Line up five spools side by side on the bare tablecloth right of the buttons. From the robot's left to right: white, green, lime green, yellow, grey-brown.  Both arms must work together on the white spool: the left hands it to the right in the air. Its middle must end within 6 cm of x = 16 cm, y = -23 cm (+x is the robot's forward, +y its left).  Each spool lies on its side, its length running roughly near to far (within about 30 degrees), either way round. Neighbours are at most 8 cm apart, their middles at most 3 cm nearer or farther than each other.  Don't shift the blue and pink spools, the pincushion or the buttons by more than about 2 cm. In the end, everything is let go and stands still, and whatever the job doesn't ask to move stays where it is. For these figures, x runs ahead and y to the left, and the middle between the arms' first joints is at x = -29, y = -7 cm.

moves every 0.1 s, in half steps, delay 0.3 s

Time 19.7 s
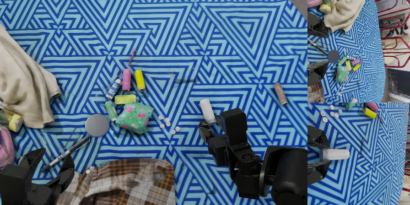C570 R537765338481568571596499527027e623704251 L447725305517558579598501478050e460711184

R496508499 L487500494500494500500
R496506499499500502514 L491502495
R496500499499500502512 L497502497
R499500497498500499510 L499502497e490496491
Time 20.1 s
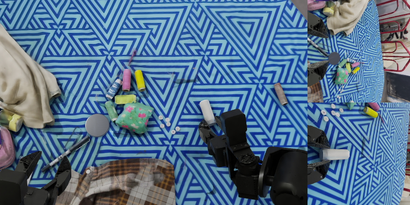C570 R538766338481568571596499527027e623704251 L445725304515557580598500482050e462712183

Le490496491
L495502496
R497496501 L497502497
hold
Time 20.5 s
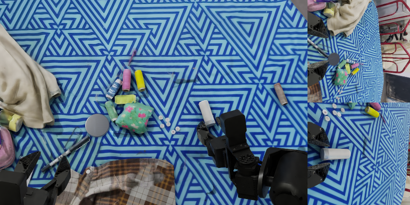C570 R537767337481569570596500527036e623704251 L445725304514557581599500483050e462711183

hold
hold
hold
R501476492
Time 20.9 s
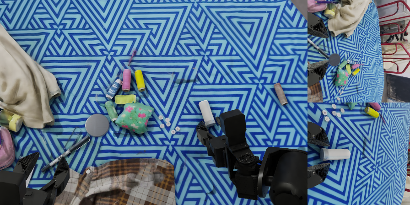C570 R537767337480569570596500527036e623704251 L445725304513558581599500484050e461711182

R502450486
R489438488496502501529
R477442493491504501529
R453450508488504505523
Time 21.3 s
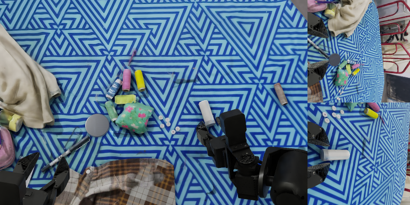C570 R537764336481569570596500527036e623704251 L445725304513558581599500484050e461711182

R442462517488504505509
R436478523487504502500e414524531
R435488525487504502500e410520532
R434494527486506504500
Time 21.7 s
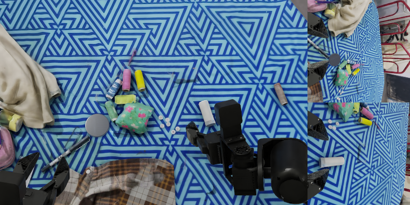C570 R531754335482574565597503525063e617705255 L445725304513558581599500484050e461711182

R436498528485506501500
R437502526485504501500
R437502526485504501500
R437504526485504501500
